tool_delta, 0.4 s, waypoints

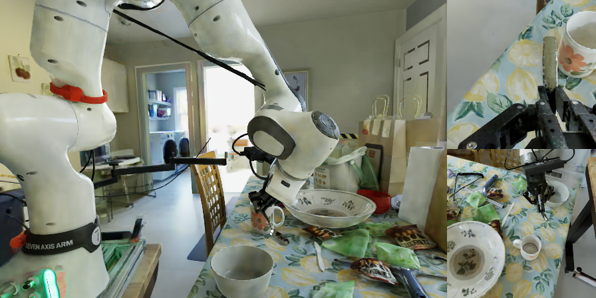R 99 247 698, -29 70 65, 92 2 39, 15. Camera 380, 0 10 100, 100 4 0

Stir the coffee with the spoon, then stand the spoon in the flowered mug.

R511457412501545497485
